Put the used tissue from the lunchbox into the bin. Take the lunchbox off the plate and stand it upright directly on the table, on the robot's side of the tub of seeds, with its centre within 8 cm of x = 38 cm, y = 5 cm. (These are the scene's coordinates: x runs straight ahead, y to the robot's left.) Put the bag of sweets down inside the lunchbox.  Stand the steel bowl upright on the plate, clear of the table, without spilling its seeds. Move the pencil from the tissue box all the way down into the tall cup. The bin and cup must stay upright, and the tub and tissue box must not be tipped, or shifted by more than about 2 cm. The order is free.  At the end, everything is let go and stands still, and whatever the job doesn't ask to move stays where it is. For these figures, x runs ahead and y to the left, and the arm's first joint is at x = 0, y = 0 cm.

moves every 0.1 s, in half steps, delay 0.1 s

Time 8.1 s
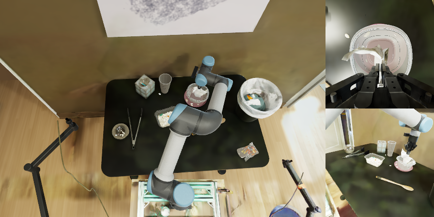C564 R579838455498600496535504593004

R500496500
hold
hold
hold
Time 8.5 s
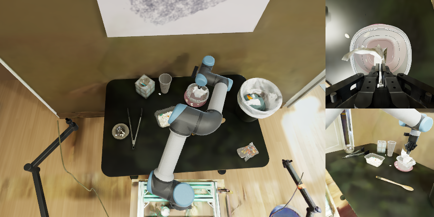C564 R579838455498600496535504593004

R500478500
R500458500
R502416499
R504390499
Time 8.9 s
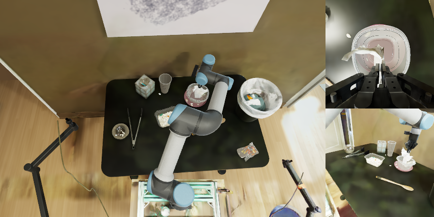C564 R579831455498600496535504593004

R521364497503500497496
R539362496506500495496
R569370491509500492496
R587382488513500491496
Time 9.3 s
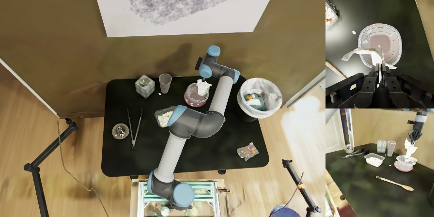C564 R584810455500600498535501594004

R607398483515500490496
R615404483516500488496
R620410483515500487496
R620408483515500487496
